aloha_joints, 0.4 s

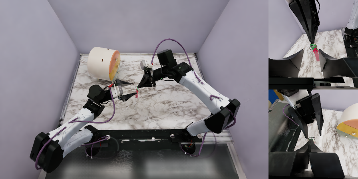R joints 33 88 87 -43 -62 -40, 228 9 295, -20 92 -33, 98 21 -2, 2. L joints -32 55 28 36 43 12, 221 49 273, 28 -95 11, -91 -30 -30, 56. Camera -113 44 852, 49 -1 -87, -1 -100 0
[-0.556, 0.967, 0.497, 0.627, 0.743, 0.204, 0.63, 0.582, 1.530, 1.513, -0.746, -1.074, -0.695, 0.02]

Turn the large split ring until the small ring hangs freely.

[-0.487, 1.093, 0.478, 0.868, 0.848, -0.286, 0.63, 0.582, 1.530, 1.513, -0.746, -1.074, -0.695, 0.00]
